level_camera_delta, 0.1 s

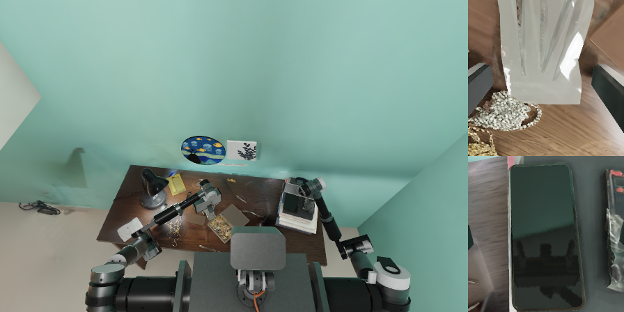R 351 1092 625, 15 86 48, 96 0 -29, 82. L -112 1264 593, 1 100 1, -87 1 -49, 58. Camera 1281, 2 79 62, 100 -3 0

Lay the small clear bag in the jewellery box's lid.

R500500500500500500500 L500503500500501500478
